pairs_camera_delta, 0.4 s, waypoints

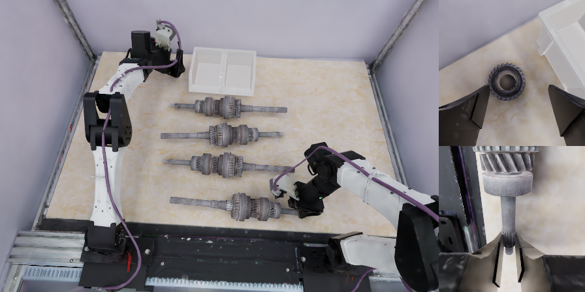R 243 200 814, -41 60 69, 4 -74 67, 17. L -179 -317 1040, 45 -41 79, 86 44 -26, 90. Camera 840, 0 -46 -89

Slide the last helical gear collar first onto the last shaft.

R: position x=-1 y=+1 z=-2 rotation rx=-1.3 ry=+1.5 rz=+1.0 grip=-17 | L: position x=-9 y=-11 z=+5 rotation rx=+1.7 ry=-1.8 rz=-2.0 grip=+1
